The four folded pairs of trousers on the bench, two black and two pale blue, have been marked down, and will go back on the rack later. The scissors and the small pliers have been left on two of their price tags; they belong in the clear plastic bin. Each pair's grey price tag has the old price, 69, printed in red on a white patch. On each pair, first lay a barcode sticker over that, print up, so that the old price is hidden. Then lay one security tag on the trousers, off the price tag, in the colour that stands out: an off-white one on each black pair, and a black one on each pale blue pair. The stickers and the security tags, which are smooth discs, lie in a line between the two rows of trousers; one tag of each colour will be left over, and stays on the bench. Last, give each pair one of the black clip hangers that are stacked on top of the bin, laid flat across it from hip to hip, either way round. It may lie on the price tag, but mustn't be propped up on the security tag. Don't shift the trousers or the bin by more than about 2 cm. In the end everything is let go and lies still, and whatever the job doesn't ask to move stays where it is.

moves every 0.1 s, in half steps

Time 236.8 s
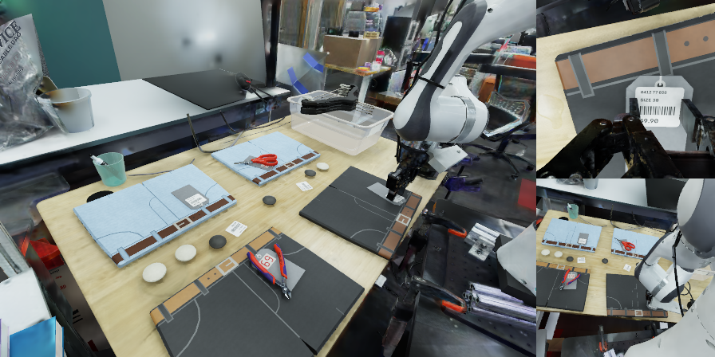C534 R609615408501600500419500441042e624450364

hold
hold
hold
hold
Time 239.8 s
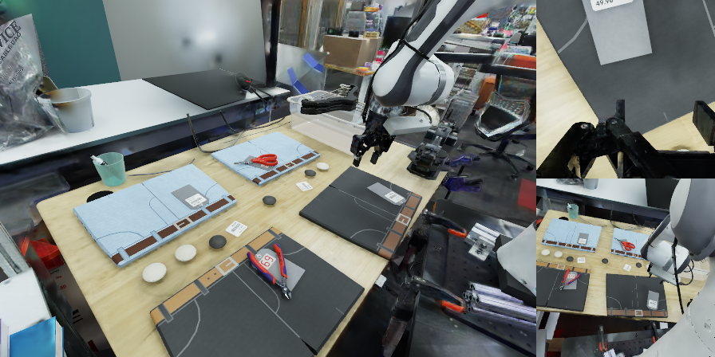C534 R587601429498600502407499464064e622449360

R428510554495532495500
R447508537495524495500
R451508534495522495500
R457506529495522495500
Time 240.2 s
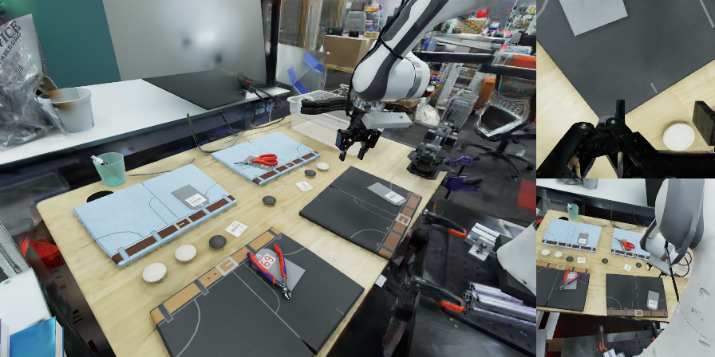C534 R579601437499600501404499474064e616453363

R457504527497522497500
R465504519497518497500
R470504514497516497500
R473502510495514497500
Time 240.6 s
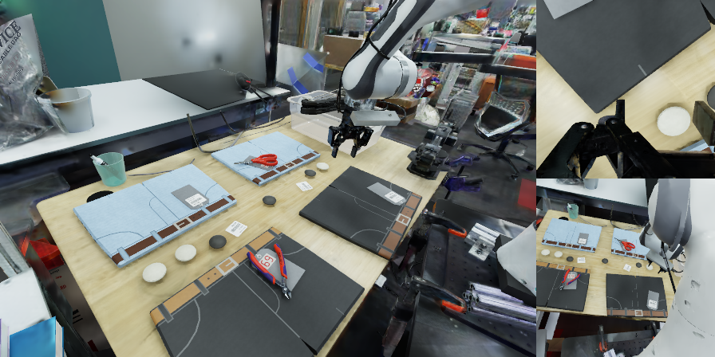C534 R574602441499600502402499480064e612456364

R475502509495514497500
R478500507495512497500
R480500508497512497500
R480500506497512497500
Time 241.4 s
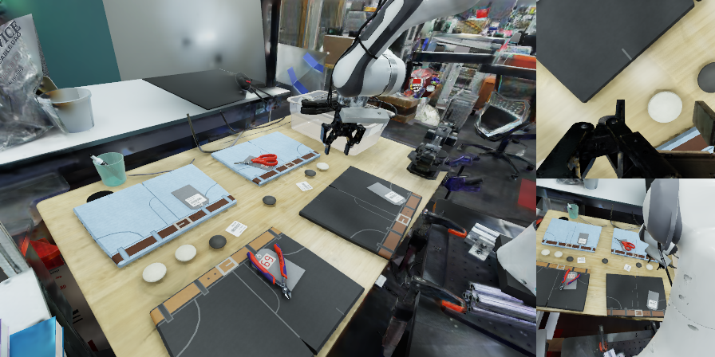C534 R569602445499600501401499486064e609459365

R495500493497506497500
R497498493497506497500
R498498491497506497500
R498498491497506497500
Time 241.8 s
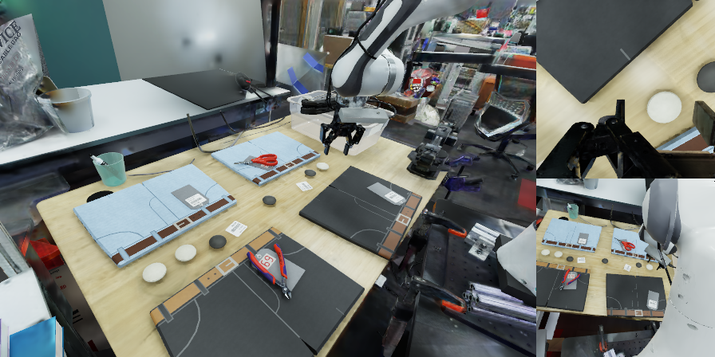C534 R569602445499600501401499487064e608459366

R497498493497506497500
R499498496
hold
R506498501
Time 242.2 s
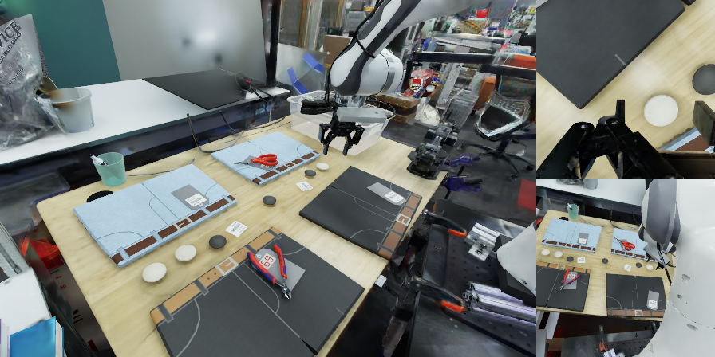C534 R568602444499600499401499489064e608459365

R505500503
R505500503
hold
hold
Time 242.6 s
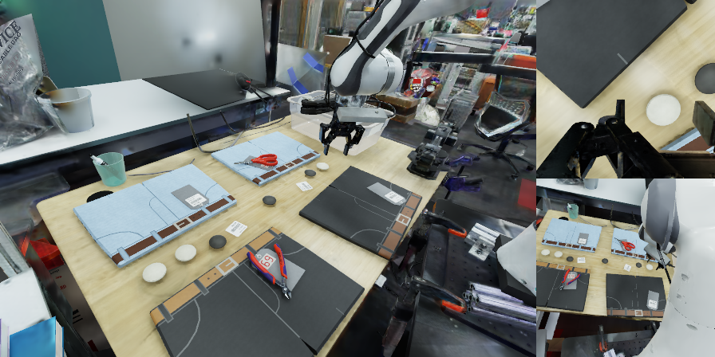C534 R569602444500600499401500489064e608459365

hold
hold
hold
R486518515
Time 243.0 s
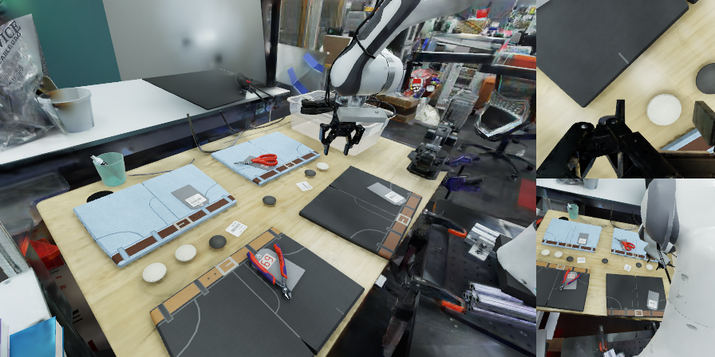C534 R569602444500600499401500489064e607460366

R475536531
R466554540
R466564540
R468566534
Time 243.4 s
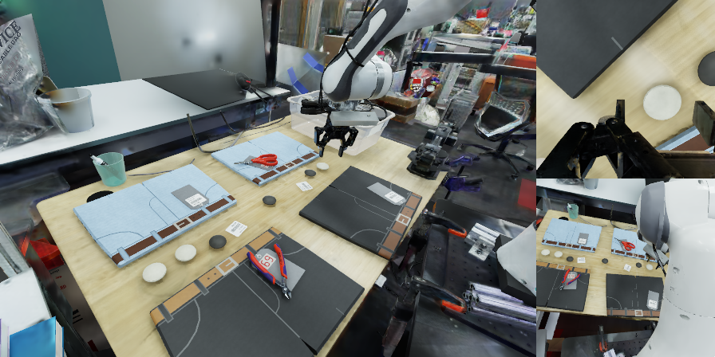C534 R566607449503600500401503488064e603464368

R474550523
R478542516
R481534510499500506500
R482530506498500508500
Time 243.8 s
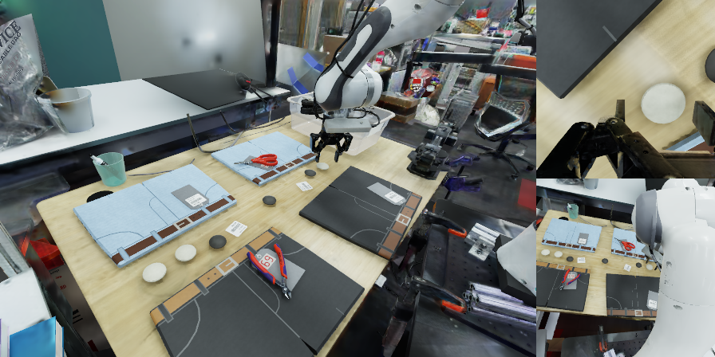C534 R565613451504600500401504488064e599470371

R485528505498500508500
R485528505500500508500
R486526507500500508500
R486526507500500508500
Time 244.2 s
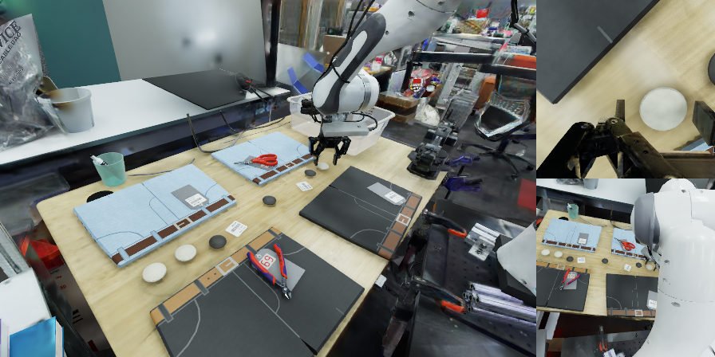C534 R564617451505600499401505489064e598472372

R486524507500500510500
R488518508502500511500
R488512508502500511500
R488508506502498509500
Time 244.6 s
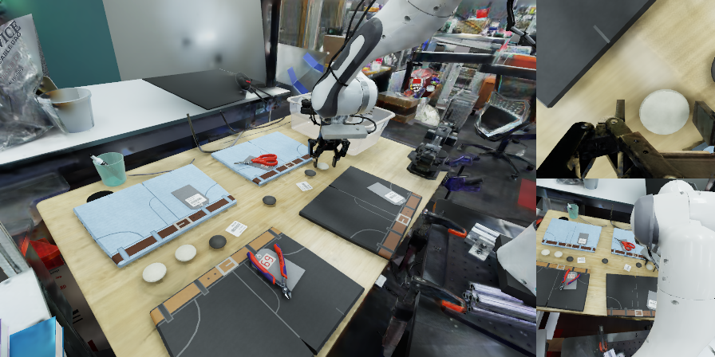C534 R564619451505600499401504490064e597473373

R488506506502498509500
R488506506502498509500
R493506505500498508500
R497504503
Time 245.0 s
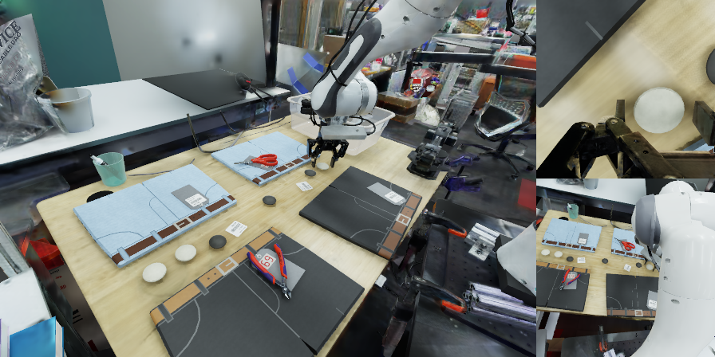C534 R563619452501600500401501489064e597474374

hold
hold
hold
R497498497
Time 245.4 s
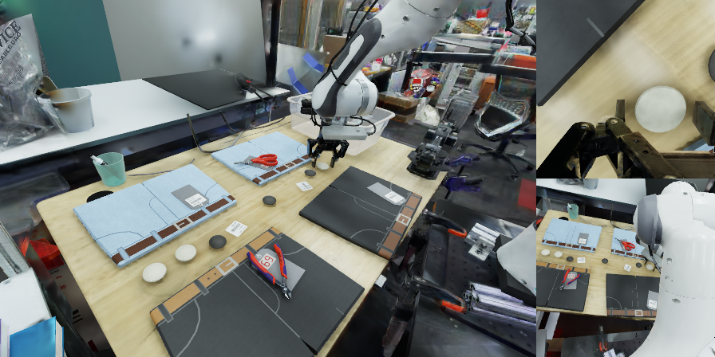C534 R563620452500600500401500489064e598474375

hold
hold
hold
hold
R502498498500500498460
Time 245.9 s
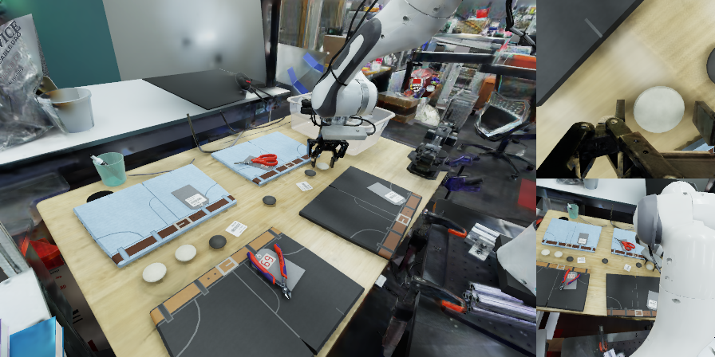C534 R562620452500600500401500489063e598474375

R502498498500500498460
R502498498500500498460
R502498498500500498460
R502498498500500498460
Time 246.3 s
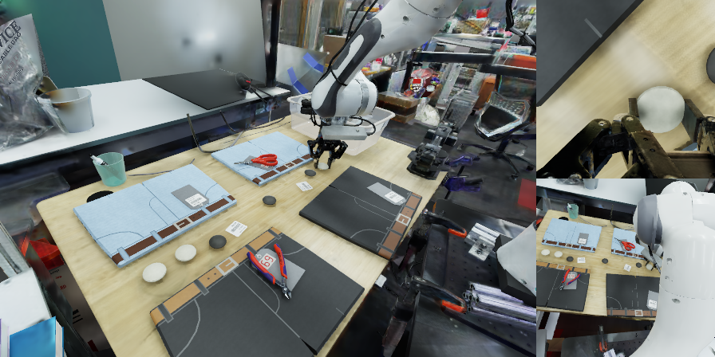C534 R562620452500600500401500489044e598474375

R502498498500500498460
R502498500500500498460
R504498501
R504500501
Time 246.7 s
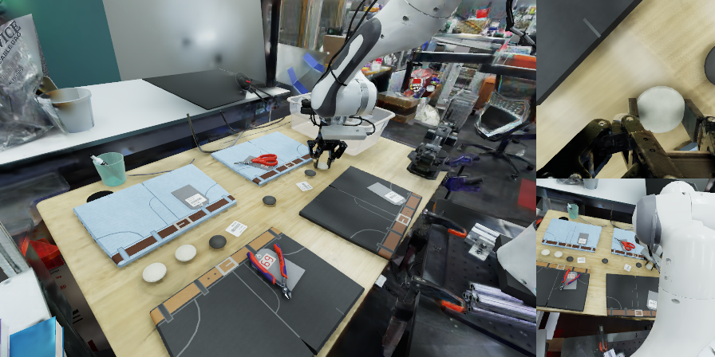C534 R562619452500600500401500488044e597474374

R504500499
R504502499
R503474495
R504448491
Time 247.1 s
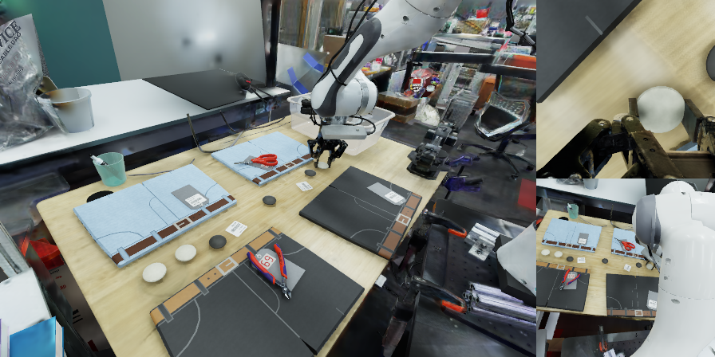C534 R562618453501600501401501488044e598473374

R506428473
R509414453
R515424425
R521438406
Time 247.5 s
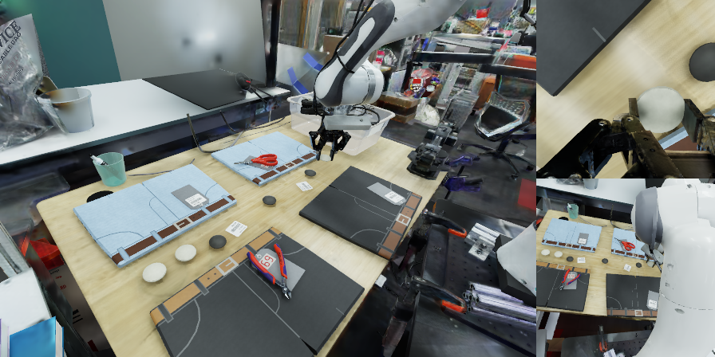C534 R562610450501600501401501488044e600468369

R526460395
R529474392
R528482396
R527484397
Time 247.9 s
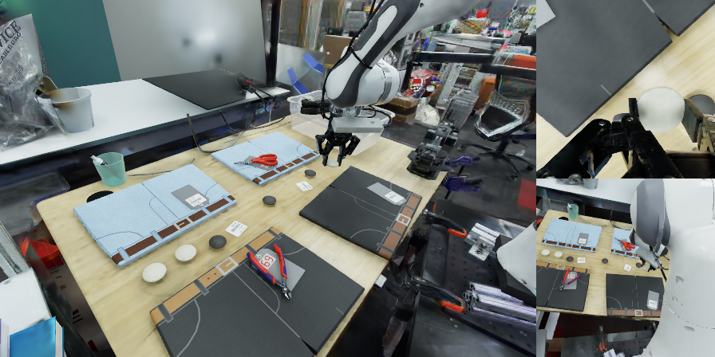C534 R565607434502600499401502488044e605459361

R527482399
R526480401
R524480403
R524478403
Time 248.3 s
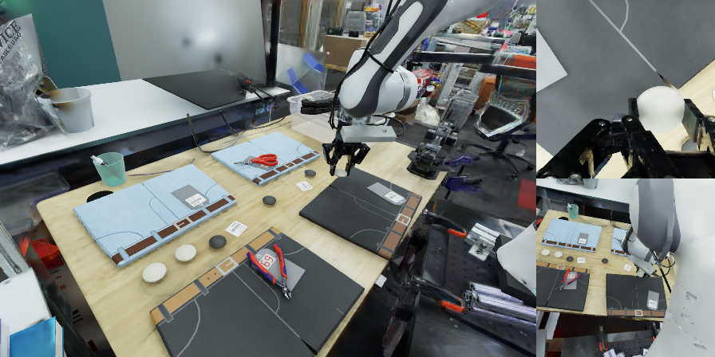C534 R568606420503600499401502488044e610454356

R524480403
R522480402
R522480404
R522480404
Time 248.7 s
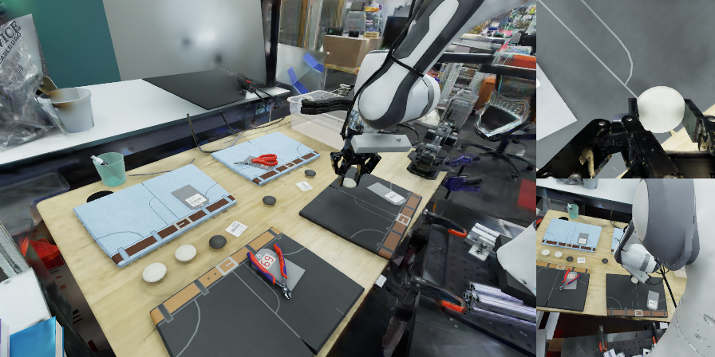C534 R571606406503600499401503488044e615450351

R522478404501500506490
R520478404501500506490
R520480404501502506490
R517480405501502506490
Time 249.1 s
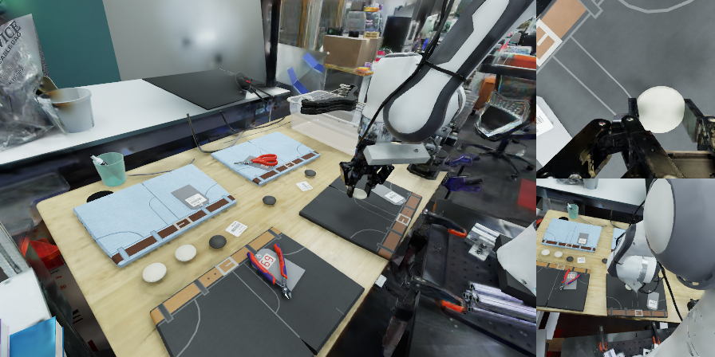C534 R575605392504600500401504488044e622446347

R517484405501502506490
R515488405500500508490
R509488432500500508490
R506504444500500508490
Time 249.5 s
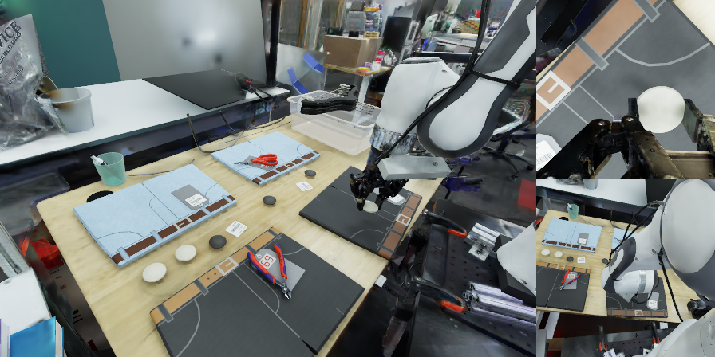C534 R577605380503600500401503488044e627444346

R504514456501502506490
R503524460
R498520471
R499526487
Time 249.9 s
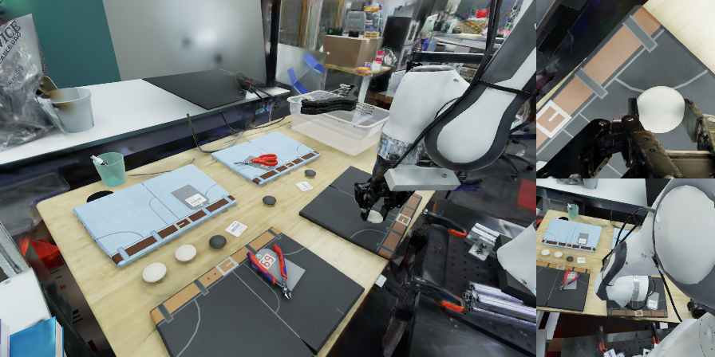C534 R578607373501600499400501490044e626444344

R498528500
R499528506
R496528509
R493524513
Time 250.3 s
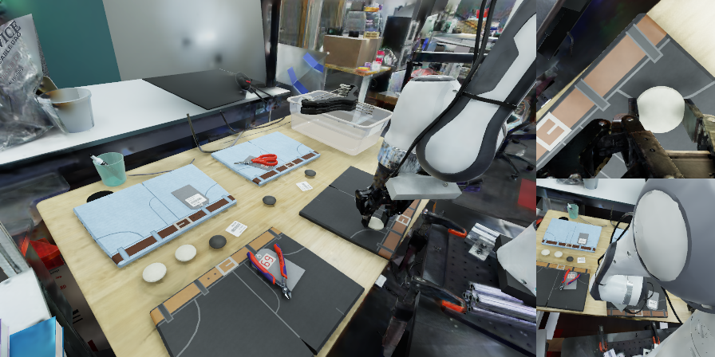C534 R579611371501600499400501490044e621446343

R491524512
R489524512
R490522510
R490516510
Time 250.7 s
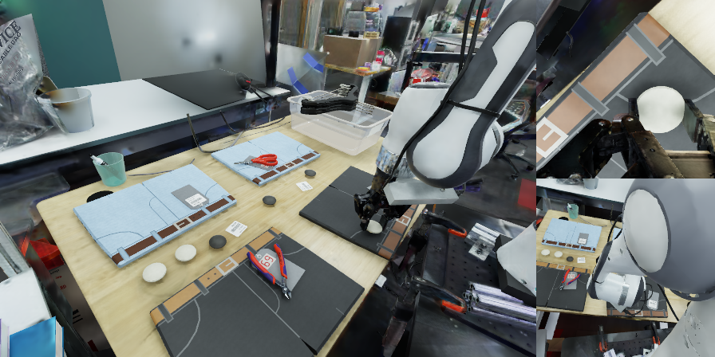C534 R579614371502600499400502490043e617448343

R492510510
R492504510
R492502510
R490500510
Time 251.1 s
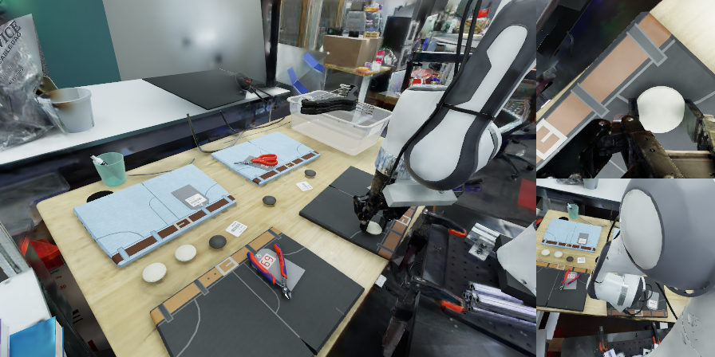C534 R579614371502600499401502490043e615449344

R490500510
R492502508
R495502505
R499502504
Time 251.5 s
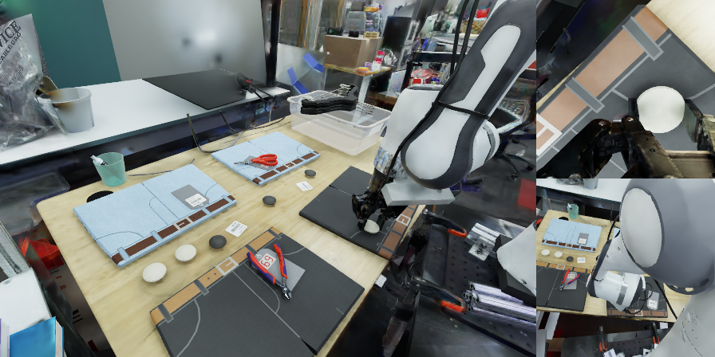C534 R578614372501600500401501489043e615449344

hold
hold
hold
hold
R500500500500500500517
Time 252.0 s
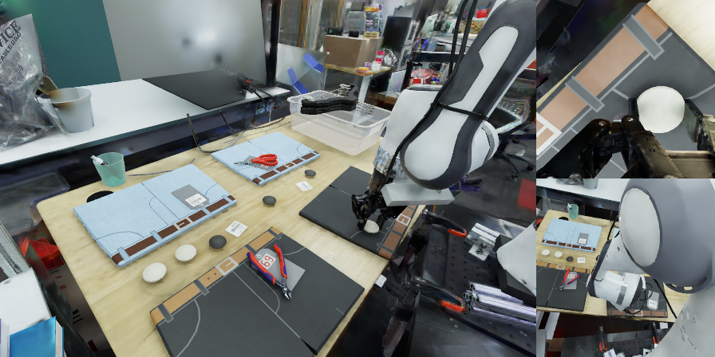C534 R578615372501600500401501489043e615449344

R500500500500500500517
R500500500500500500517
R500500500500500500511
R500500498
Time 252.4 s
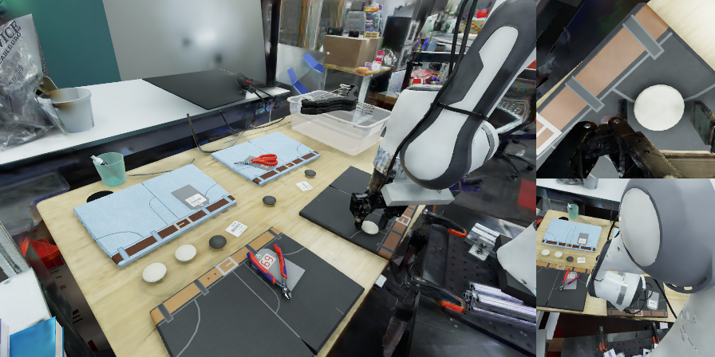C534 R578615372501600500401501489061e615449344

R500500498
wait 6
R499472504
R498444508
R491426523
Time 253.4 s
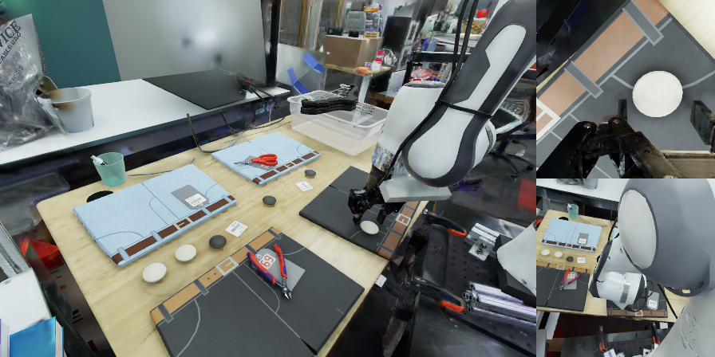C534 R577612376501600503401501487061e617448344

R488416524494502501500
R488432536491500502500
R485452548489500502500
R480472561492498498500
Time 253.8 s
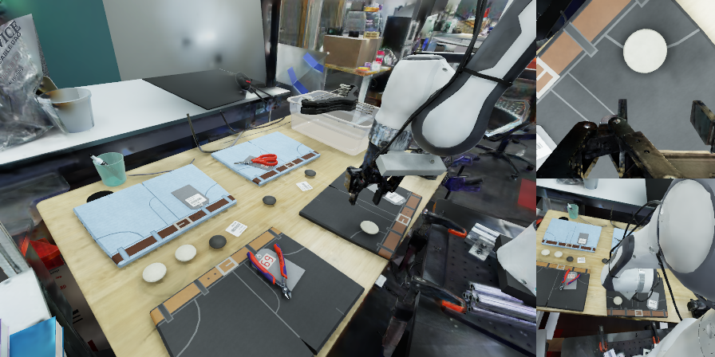C534 R574604383499600502401499487061e627444345

R473486574495494497500
R473494584497494495500
R473502590497494493500
R471506592497494493500
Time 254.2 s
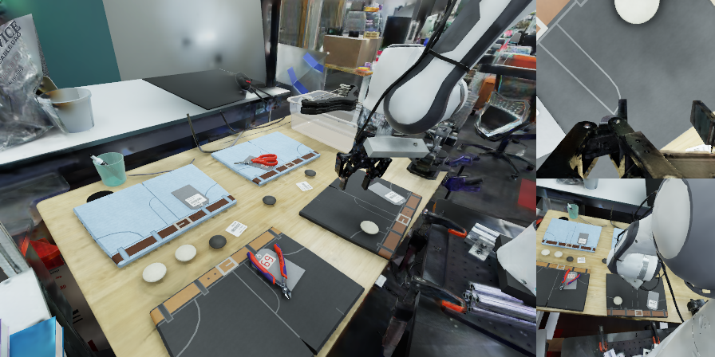C534 R569601397498600501401498485061e623446347

R469508591497492493500
R467508591497492493500
R468508589497492493500
R466508589497492495500
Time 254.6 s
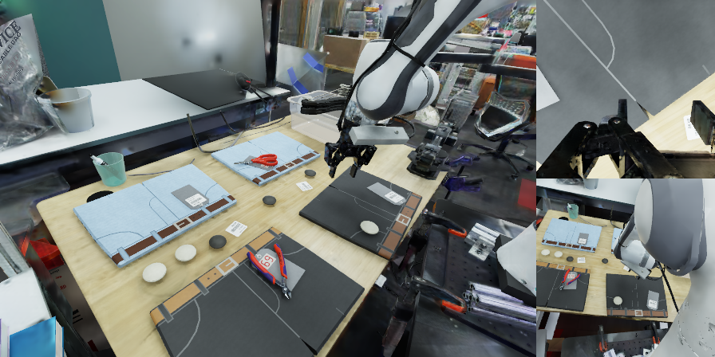C534 R565601409498600502402499482061e617449350

R466508589495494495500
R476508562495496495500
R477506558495496495500
R478506550497496495500
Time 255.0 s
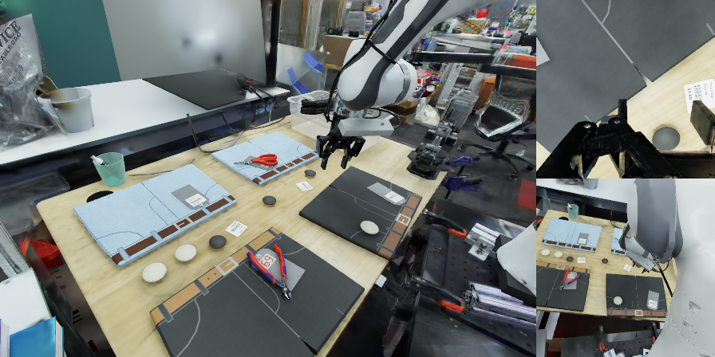C534 R561601422499600502402500479061e610453354

R476504550497496497500
R483504537497496497500
R487504532495496497500
R488502526495496497500
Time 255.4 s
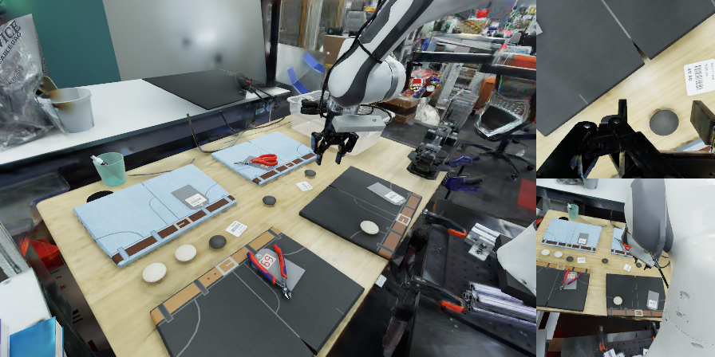C534 R559601428500600502403500477061e607456356

R488502524
R491500523
R491502521
R492500519
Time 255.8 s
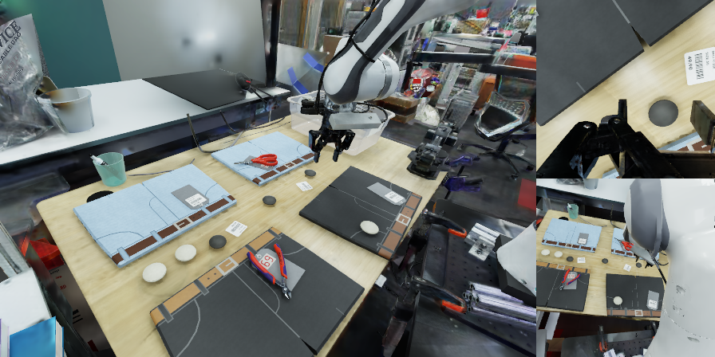C534 R557601431500600502403500477061e606458357

R492500519
R492500517
R495500511
R497500505
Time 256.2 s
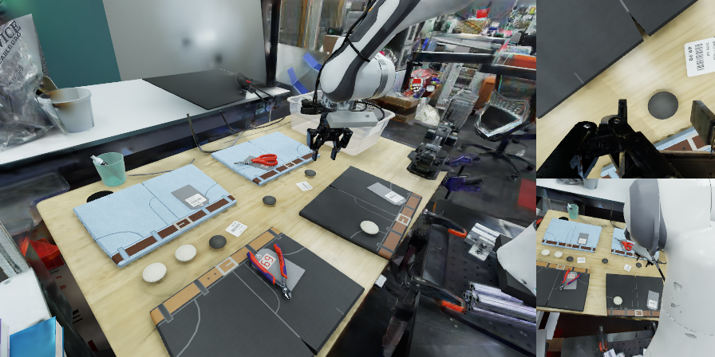C534 R557601434500600502403500476061e605459358

hold
hold
hold
hold
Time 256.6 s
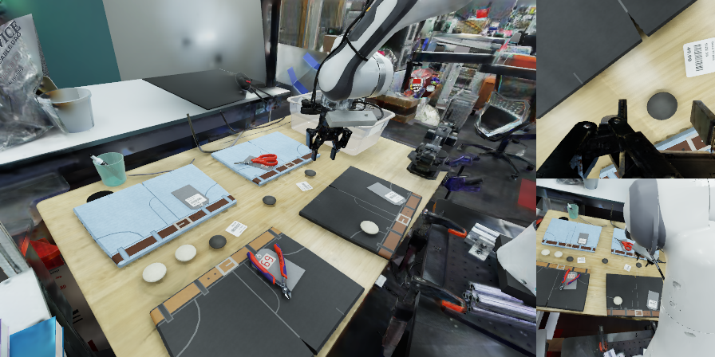C534 R556601434500600500403500476061e604459359

hold
hold
hold
hold
R487520511
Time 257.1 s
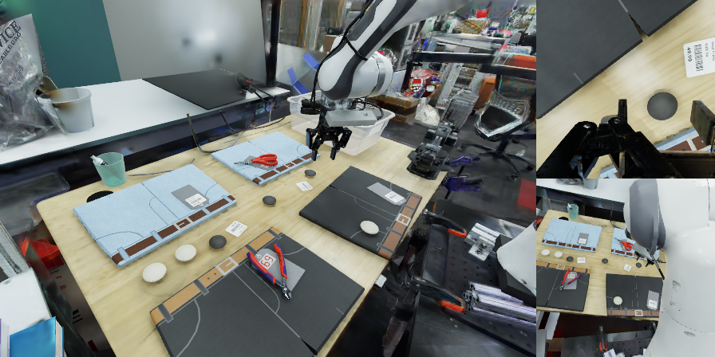C534 R556602434501600499403500476061e604460359

R472538524
R466556531
R468564534
R473562531
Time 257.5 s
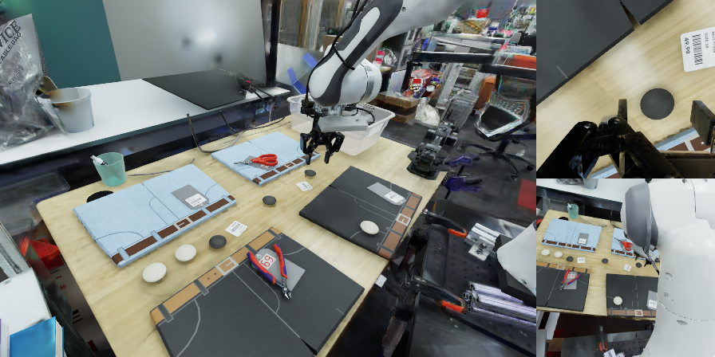C534 R552608437501600499403500476061e599465362

R480544524
R484536517
R487528513
R490524510
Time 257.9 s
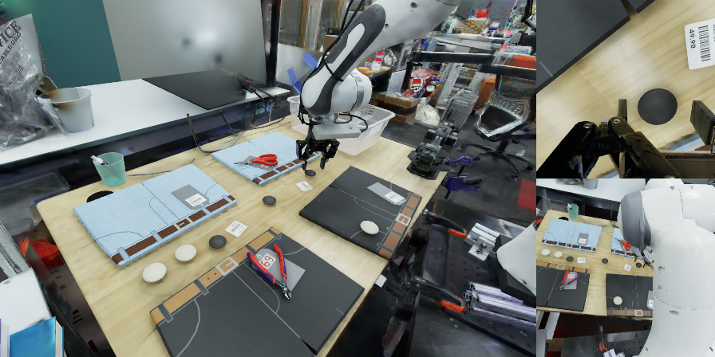C534 R551614438502600498403501476061e595470365

R492522510
R493520511
R493520511
R493520511
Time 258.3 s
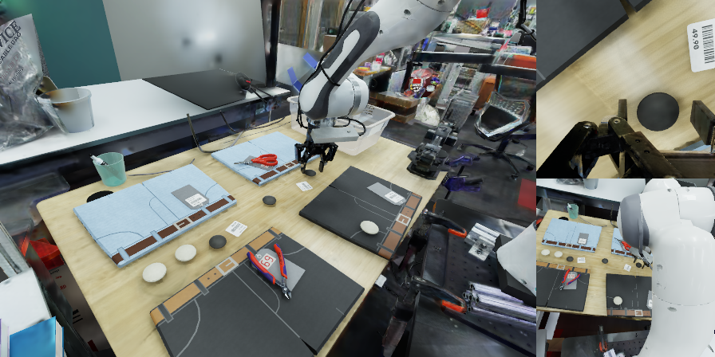C534 R550617438502600497403501476061e594472366

R493518511
R495512511505500503500
R495506511505500503500
R495502511505500503500
